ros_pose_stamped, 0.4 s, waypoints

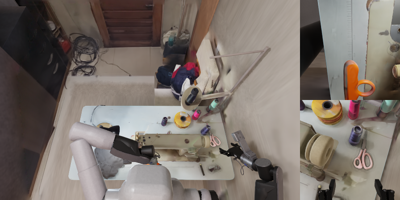R 261 -439 233, 54 17 -83, 35 -94 3, 70. L 183 -34 123, -7 -27 -96, 100 0 -7, 23. Camera 38 15 1215, 48 -1 -88, 0 -100 1
right_pose: {position: {x: 0.2609, y: -0.4388, z: 0.2333}, orientation: {x: -0.939, y: -0.176, z: -0.292, w: 0.037}}
right_gripper: {position: 0.0704}
left_pose: {position: {x: 0.1831, y: -0.0337, z: 0.1233}, orientation: {x: 0.698, y: 0.702, z: -0.121, w: 0.069}}
left_gripper: {position: 0.0231}

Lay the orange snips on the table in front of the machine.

left_pose: {position: {x: 0.1772, y: -0.0273, z: 0.0735}, orientation: {x: 0.735, y: 0.671, z: -0.083, w: 0.047}}
left_gripper: {position: 0.0000}
